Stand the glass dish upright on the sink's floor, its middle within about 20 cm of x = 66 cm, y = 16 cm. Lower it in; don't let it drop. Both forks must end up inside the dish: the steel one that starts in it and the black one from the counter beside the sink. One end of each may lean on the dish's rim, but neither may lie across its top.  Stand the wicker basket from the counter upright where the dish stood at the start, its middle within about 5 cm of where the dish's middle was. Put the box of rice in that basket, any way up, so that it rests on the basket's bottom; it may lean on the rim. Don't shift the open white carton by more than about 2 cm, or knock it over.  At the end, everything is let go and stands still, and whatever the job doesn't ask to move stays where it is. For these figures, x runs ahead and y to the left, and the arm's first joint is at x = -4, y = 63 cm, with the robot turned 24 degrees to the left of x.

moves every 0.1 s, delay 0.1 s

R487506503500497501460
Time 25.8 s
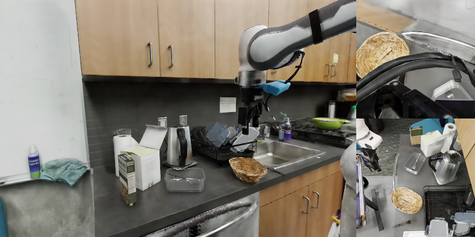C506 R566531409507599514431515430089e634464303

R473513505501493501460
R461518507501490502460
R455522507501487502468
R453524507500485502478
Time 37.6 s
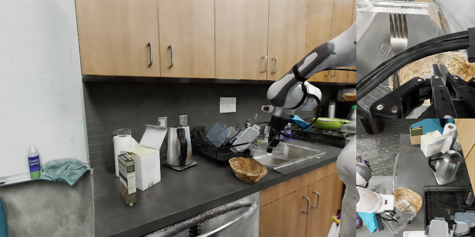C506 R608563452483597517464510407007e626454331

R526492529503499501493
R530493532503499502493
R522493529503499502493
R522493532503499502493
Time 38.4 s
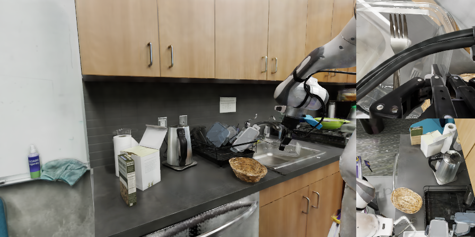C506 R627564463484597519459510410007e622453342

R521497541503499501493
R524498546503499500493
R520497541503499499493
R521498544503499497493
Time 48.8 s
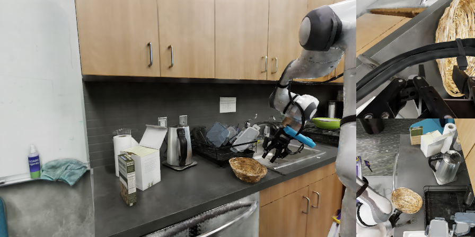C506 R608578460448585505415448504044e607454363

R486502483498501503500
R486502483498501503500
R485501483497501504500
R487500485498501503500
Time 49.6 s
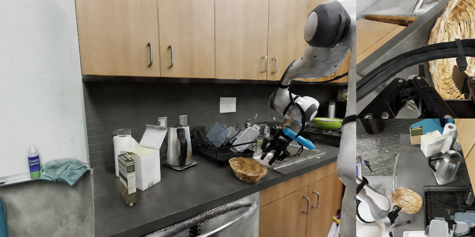C506 R604578456445584504417445506044e609454360

R503500500
R503501500
R503502500
R502502500
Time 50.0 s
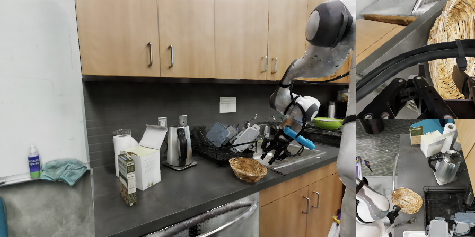C506 R604578456445583504417445507044e609453359

R502501500
R501501500
hold
hold
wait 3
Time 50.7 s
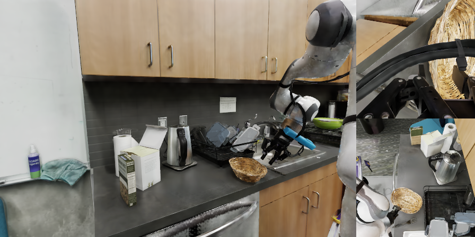C506 R604578455445584503417445506044e609454359

hold
hold
hold
hold
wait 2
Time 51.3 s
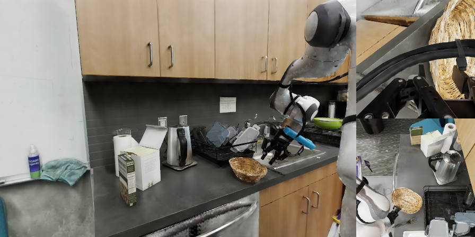C506 R605578456446584503416445506044e608454360

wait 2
R495508501
R491515501
R487519501
R486521502
R487520503
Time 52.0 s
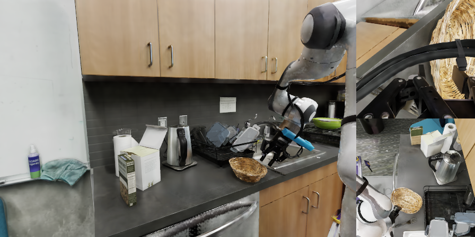C506 R603581455446584501416446508044e607454362

R490517503503500500500
R492515504504500500500
R494513504504500500500
R494513504505500500500
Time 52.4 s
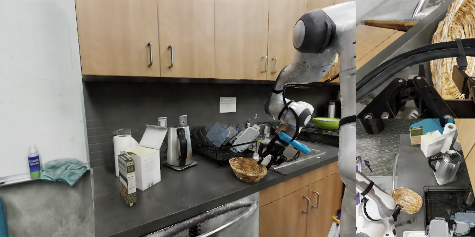C506 R600585455446584500416446508044e604455365

R494513504504500500500
R495511504504500500500
R496509503504500499500
R498507504504500499500
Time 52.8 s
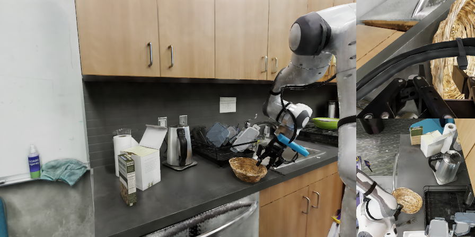C506 R599587455445584500416446508044e603456367

R498505504505501500500
R499504503504501500500
R499504503504501500500
R499504501503500500500
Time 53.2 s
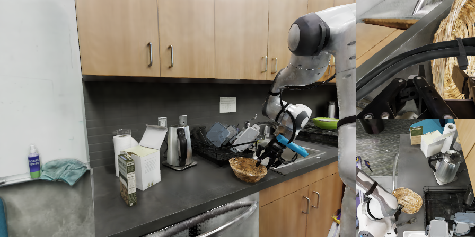C506 R598587456446584501416446508044e602456367

R499503499
R500502499
hold
hold
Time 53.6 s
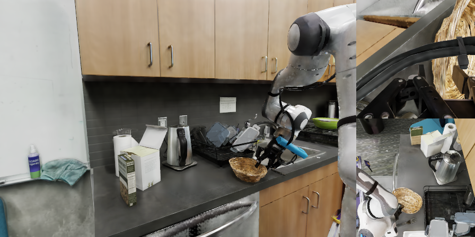C506 R598589456446584503416446506044e602456367

hold
hold
hold
hold
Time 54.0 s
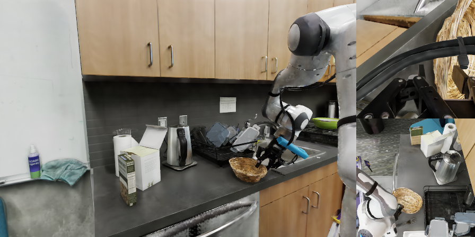C506 R598589456446584503416446506044e602456367

hold
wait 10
R500498500500500500460
R500498500500500500460
R500499499500500500460
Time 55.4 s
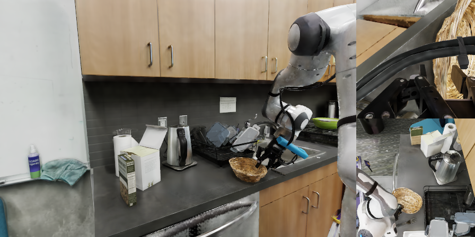C506 R598589456446584503416446506037e602456367

R500500499500500500468
R500500499500500500478
R500501499500500500487
R500501499500500500494
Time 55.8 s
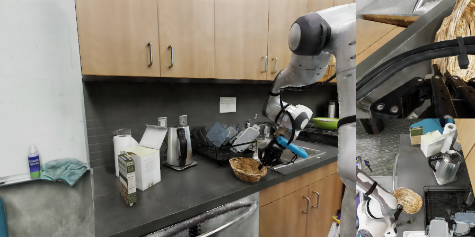C506 R598588457446584504416446506006e602456367

R501501498500500500494
R500501498500500500494
R500501498
R500501498
R500501498
R500501498
R499493492
R499485485
R492477476500498500494
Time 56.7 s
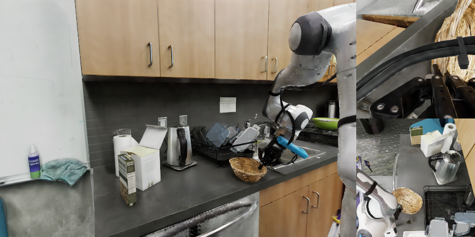C506 R598588456446584503416446506006e603456365

R484471470500498500494
R477467466501497501494
R469469464501496501494
R465471463501495501494
